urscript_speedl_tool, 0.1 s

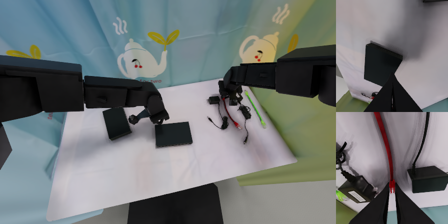R 285 575 428, 1 100 7, -100 0 7, 12. L -42 524 255, 14 98 -15, -43 20 88, 0. Base. Camera 588, -1 86 51, 100 2 0

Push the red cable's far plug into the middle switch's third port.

speedl(in_tool([0.007, 0.008, 0.000, 0.00, 0.00, 0.00]), a=5) # right
rq_move(187) # right
speedl(in_tool([-0.003, -0.002, -0.001, 0.00, 0.00, 0.00]), a=5) # left
rq_move(255) # left
set_base([0.000, 0.000, -0.01])
